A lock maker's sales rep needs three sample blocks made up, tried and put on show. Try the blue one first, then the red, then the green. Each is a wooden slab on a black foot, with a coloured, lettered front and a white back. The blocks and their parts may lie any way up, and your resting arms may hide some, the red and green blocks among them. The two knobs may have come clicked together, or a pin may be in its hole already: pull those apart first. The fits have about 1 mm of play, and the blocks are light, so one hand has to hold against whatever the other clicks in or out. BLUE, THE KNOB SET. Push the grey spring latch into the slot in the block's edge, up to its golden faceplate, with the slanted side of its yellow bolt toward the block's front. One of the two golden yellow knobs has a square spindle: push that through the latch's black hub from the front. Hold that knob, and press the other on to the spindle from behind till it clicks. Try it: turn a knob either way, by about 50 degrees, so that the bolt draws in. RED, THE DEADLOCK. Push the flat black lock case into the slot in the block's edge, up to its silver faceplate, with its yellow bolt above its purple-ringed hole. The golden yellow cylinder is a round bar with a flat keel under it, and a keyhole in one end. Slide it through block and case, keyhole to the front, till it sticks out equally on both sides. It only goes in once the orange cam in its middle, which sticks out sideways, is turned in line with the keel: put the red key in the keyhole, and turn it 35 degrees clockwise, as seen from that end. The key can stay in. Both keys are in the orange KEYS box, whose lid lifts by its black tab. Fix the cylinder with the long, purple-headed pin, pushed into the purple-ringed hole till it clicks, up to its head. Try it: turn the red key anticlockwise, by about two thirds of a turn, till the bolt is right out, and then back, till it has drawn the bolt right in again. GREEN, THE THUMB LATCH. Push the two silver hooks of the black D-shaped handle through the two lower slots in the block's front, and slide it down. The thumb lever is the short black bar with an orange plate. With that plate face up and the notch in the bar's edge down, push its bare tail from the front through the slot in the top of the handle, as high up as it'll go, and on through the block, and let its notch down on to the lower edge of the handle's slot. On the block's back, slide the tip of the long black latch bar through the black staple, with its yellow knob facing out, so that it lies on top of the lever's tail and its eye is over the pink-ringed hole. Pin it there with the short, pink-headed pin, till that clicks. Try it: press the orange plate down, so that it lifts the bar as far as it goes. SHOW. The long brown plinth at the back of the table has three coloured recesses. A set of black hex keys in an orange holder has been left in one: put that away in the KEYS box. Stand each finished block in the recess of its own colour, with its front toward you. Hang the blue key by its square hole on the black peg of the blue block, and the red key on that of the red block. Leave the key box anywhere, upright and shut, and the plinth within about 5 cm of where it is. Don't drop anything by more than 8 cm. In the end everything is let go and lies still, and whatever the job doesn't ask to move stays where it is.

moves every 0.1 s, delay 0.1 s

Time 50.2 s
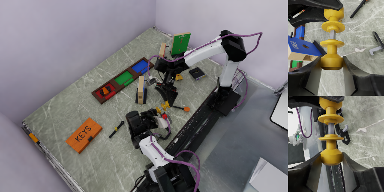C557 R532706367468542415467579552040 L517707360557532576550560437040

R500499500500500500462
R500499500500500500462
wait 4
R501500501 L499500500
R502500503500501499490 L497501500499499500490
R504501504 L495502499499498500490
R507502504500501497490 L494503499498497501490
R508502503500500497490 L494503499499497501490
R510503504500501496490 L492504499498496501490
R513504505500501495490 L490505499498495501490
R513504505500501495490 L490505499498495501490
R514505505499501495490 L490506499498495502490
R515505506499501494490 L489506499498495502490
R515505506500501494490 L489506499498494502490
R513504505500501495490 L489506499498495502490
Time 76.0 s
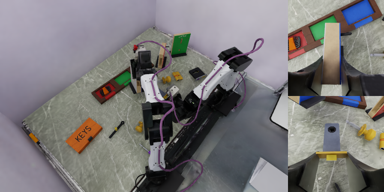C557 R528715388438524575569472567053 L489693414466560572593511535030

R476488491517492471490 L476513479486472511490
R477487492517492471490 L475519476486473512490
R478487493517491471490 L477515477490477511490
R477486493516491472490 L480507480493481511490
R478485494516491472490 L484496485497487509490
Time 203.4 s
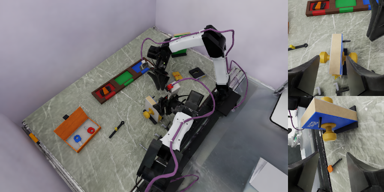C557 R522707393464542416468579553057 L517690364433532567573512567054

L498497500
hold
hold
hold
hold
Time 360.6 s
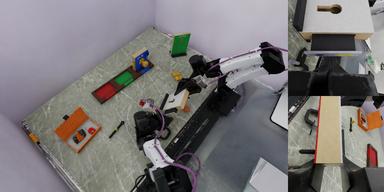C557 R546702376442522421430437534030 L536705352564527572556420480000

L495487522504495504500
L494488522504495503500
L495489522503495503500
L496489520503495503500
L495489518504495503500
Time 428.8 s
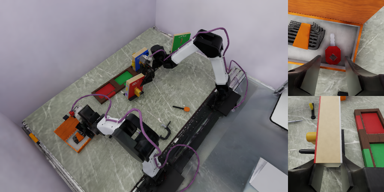C557 R494711406428515432432502573030 L429729343444578527544501590049

L500504502501497502500
L500502502501497502500
L500503501500497502500
L501503501
L502504500
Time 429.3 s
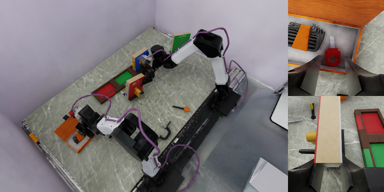C557 R494711406428515432432502573030 L429729343442577527543501590049

L502504499
L503504497
L503504497
L503504498
L502502499
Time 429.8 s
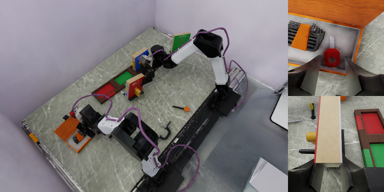C557 R493711406428515432432502573030 L429730343441577525541501591049

hold
hold
L501500500500501499460
L501500500500501499460
L501500500500501499464
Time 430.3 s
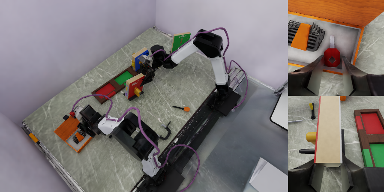C557 R493711406428515432432502573030 L429730343441577525541501591034

L501500500500501499469
L501500500500501499469
L501500500500501499469
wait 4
L501497500
L501494500
L504484503501501500490
L508473507502502500490
L520462517507504499490
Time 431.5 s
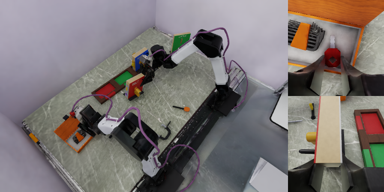C557 R493711406428515432432502573030 L429730343442577525541501591032

L530453528512505500490
L537453534515506500490
L539459534516506499490
L536468530516504498490
L538475524515504497490
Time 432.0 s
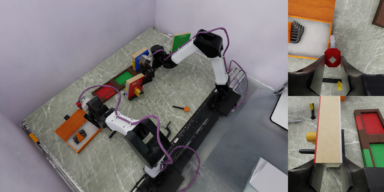C557 R493711406428515432432502573030 L440717353445574539549491586032

L540477522515504496490
L540474523516504497490
L540471523517505497490
L540471522517505496490
L540472520517505496490
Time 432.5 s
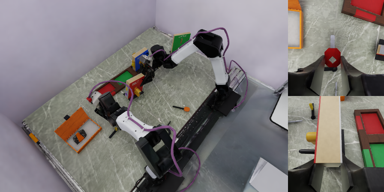C557 R493711406428515432432502573030 L456711361453570553555476580032

L541472518516505495490
L543473517516506494490
L543472516516506494490
L544474513516507493490
L545474510516507492490
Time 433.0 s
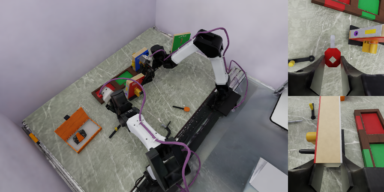C557 R493711406428515432432502573030 L472703367463564567560461570032

L545475509515507492490
L546474507515507491490
L547474506515508491490
L546475504515508490490
L546476501514509490490
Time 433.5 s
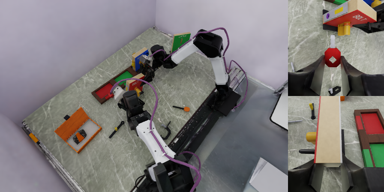C557 R493711406428515432432502573030 L490697369478557579563446557032

L546476499514509489490
L546476498514510489490
L547476496513510488490
L547476494513511488490
L546477493513511488490
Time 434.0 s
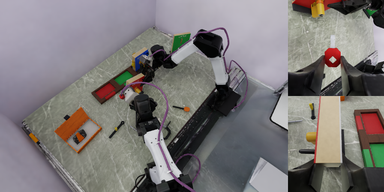C557 R493711406428515432432502573030 L508691367495549587561433542032

L545478489512511487490
L545477488512511486490
L542477488511511487490
L542477485511512486490
L541478483510512486490
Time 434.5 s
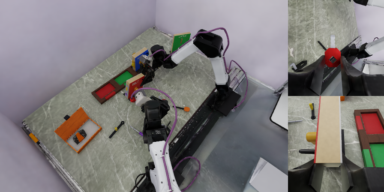C557 R493711406428515432432502573030 L525687361515541590556421526032

L538480482510512486490
L539480481509513485490
L539481479508514484490
L531482484507511487490
L518486499507507488490
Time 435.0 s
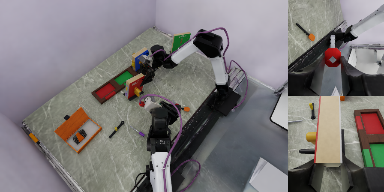C557 R493711406428515432432502573030 L539684353535532588546412514032

L506489513506502489490
L494497527505498490490
L485501536505495492490
L479500539506493494490
L476497538508492495490
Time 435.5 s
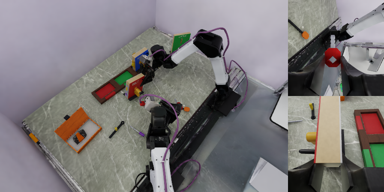C557 R493711406428515432432502573030 L540687358539531587536408517032

L475496536510493495490
L473495534511493496490
L471501532510493496490
L470502528509493497490
L469503526510493497490
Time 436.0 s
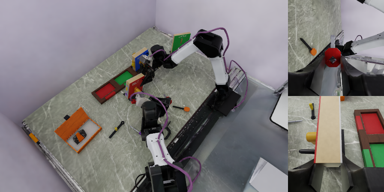C557 R493711406428515432432502573030 L529696371530532590529407523032

L468505523510492497490
L467507520510492497490
L468507518509493497490
L477496513510495499490
L480494510510496500490
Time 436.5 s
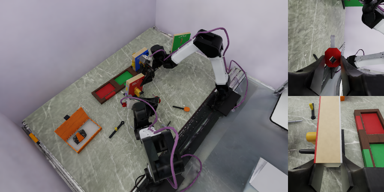C557 R493711406428515432432502573030 L516707378521532592521406528032

L482492508511497500490
L480498507509496500490
L482502505507496499490
L487498504507497500490
L490492504508498501490
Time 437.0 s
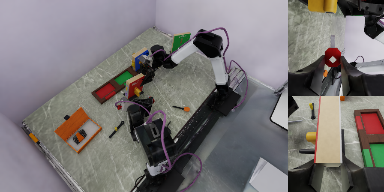C557 R493711406428515432432502573030 L509711380517530594518405527032

L490491504508498501490
L491493503507499501490
L491495502506498500490
L492495501506498500490
L492494502506498500490
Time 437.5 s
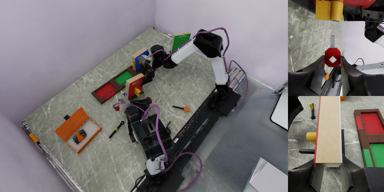C557 R493711406428515432432502573030 L506713380515528595517405526032

L494493501506499501490
L495491501505500501490
L497489501505500501490
L498489501505500501490
L498489502505500501490
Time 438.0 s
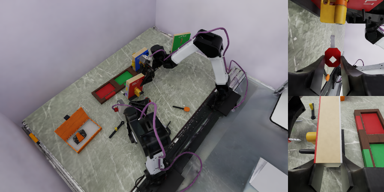C557 R493711406428515432432502573030 L504714380514528595516405526032

L498489502505500501490
L498490502505500501490
L499492501504500501490
L499494501503500501490
L500498500
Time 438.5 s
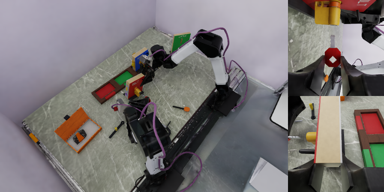C557 R493711406428515432432502573030 L504712381514524596516404522032

hold
hold
L500502499
L500502499
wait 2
L499502501499500501490
L497503503499500503490
L495503505499500505490
L493504507499501507490
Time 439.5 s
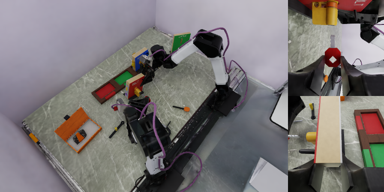C557 R493711406428515432432502573030 L504711381514523596517404521032

L492504508499501507490
L492502509500501506490
L494502509500501505490
L496502507500501504490
L496500507500501504490
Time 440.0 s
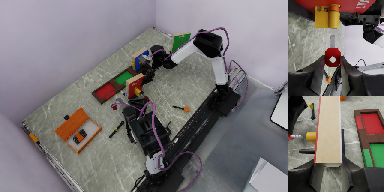C557 R493711406428515432432502573030 L502712381513524596521405521032

L496499507500501503490
L497499507500501503490
L497499505
L499501502
L500502500
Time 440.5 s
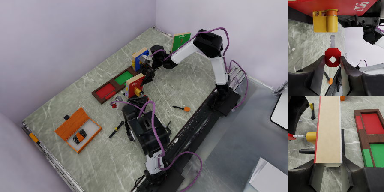C557 R493711406428515432432502573030 L502712383513524596524405521032

hold
hold
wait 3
L500500500501499499490
L500500500503499498490
L500500500504500496490
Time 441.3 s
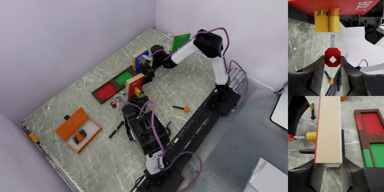C557 R493711406428515432432502573030 L502713383513525596524405522032

L500498500505500495490
L501495499506500494490
L502493499507500495490
L502493498507500495490
L502494497505500495490
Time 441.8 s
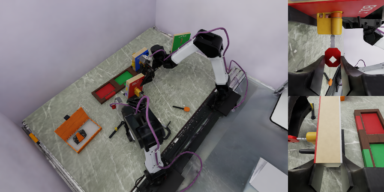C557 R493711406428515432432502573030 L501714384514521597520404518032

L502495496504499495490
L503496495503499496490
L503497495502499497490
L503499494
L503500494
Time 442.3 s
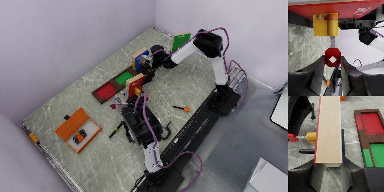C557 R493711406428515432432502573030 L501712385515516598518403514032

L503501495
L501499498
hold
hold
hold
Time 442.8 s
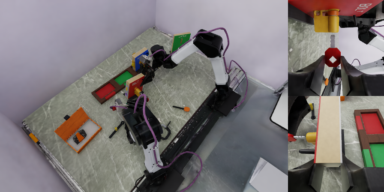C557 R493711406428515432432502573030 L502713383515516598515402514032

hold
L501500500500500501506
L502500501
L502501501
L501500502
L499500503
L497500503501499501500
L496500505
L495500506
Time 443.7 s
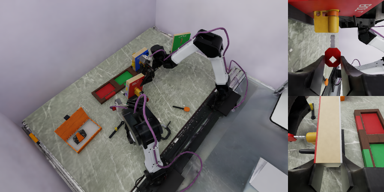C557 R493711406428515432432502573030 L501712383514516598515402514032

L494501507
L494501508
L494499509
L494498509
L495498508
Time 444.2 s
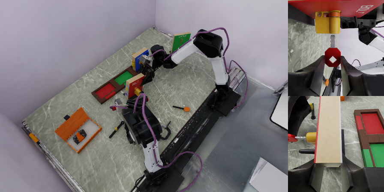C557 R493711406428515432432502573030 L501713384514516598515402514032

L495499507
L496500506
L496500506
L496500505
L497500503
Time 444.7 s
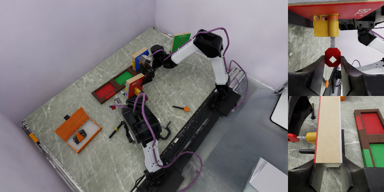C557 R493711406428515432432502573030 L500712385514515598516402513032

hold
hold
hold
hold
hold
hold
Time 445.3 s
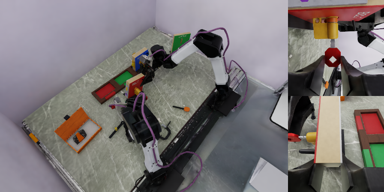C557 R493711406428515432432502573030 L500712386514515598516402513032

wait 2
L499500501
L498500502
L496500504
L495500506
L496500505
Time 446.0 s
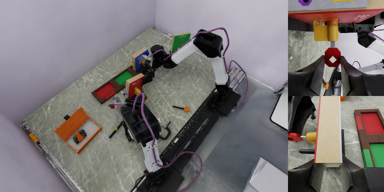C557 R493711406428515432432502573030 L499712387514515598516402513032

L498500504
L499501502
hold
hold
hold
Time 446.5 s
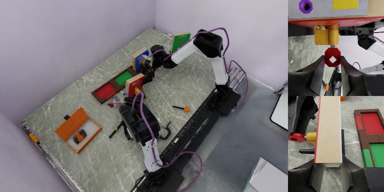C557 R493711406428515432432502573030 L498713388514515598516402513032

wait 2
L500499500500500500490
L499500501
L498500502
L497500503
L497500504
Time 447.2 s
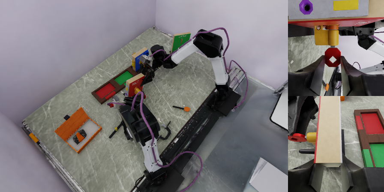C557 R493711406428515432432502573030 L498713388514515598516402513032

L496500504
L495499504
L494499504
R501499498 L495499504
R501499498 L497500503
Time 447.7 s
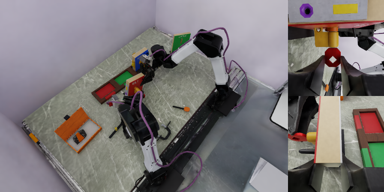C557 R493711407427515433432502574030 L496712390515515598516402513032

R501499498 L499500501
R501499498 L499500501
R501499498
hold
R501500498
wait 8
L501500501
L502499502499499499490
L502499502497498499490
L501498503494497499490
L500497503490497503490
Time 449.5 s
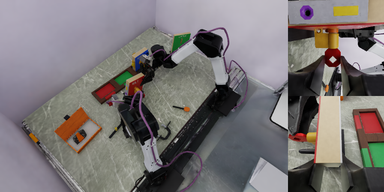C557 R493711407427515433432502574030 L496713390515516598516402514032

L500496502486497508490
R501499498 L500497502483498514490
R501499498 L500498501482498518490
R501500498 L501499501481499520490
R501500497 L501499500481500521490
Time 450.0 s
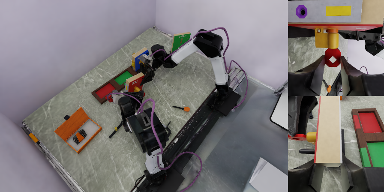C557 R493711408427515434433502574030 L496712391510533594526408530032

R501500496 L501499499480500522490
R501500495 L501500498480500522490
R501500495 L500500498481500522490
R501500495 L500499497483501520490
R501500496 L499499497487501516490
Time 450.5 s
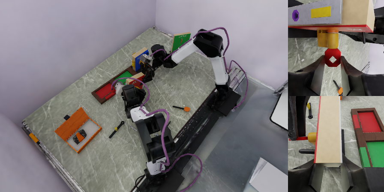C557 R493711408427515434433501574030 L496711392499555583546427550032

R501500496 L499499498490501511490
R501499496 L496499499495501507490
L496499501497501504490
L495499503
L495498505
